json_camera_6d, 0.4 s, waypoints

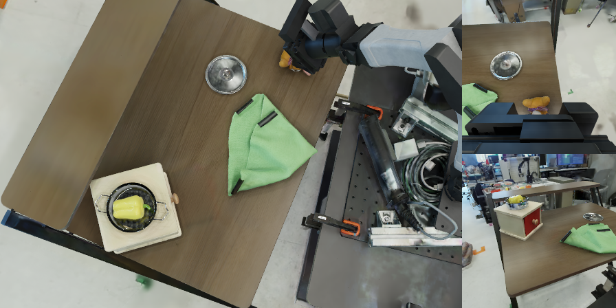R 160 -218 1255, -56 -8 82, 44 -87 22, 28. Camera 1199, 1 -22 -97
{"arm": {"position": [0.160, -0.218, 1.255], "rotation": [-0.698, -0.485, -0.526, 0.441, -0.871, 0.218], "gripper": 0.028}}

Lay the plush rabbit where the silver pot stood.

{"arm": {"position": [0.161, -0.220, 1.256], "rotation": [-0.701, -0.479, -0.529, 0.437, -0.874, 0.211], "gripper": 0.026}}
